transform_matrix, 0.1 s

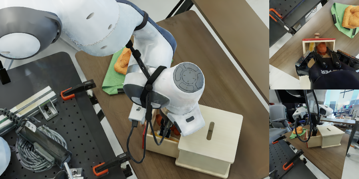R 500 -68 72, 0 23 -97, 61 77 19, 47. Camera 179 -639 1265, 20 50 -85, 93 -36 1
matrix: -0.796 0.605 0.004 0.500 0.590 0.774 0.231 -0.068 0.137 0.186 -0.973 0.072; gripper: 0.047

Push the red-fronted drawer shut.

matrix: -0.796 0.606 0.002 0.499 0.590 0.774 0.231 -0.070 0.139 0.185 -0.973 0.079
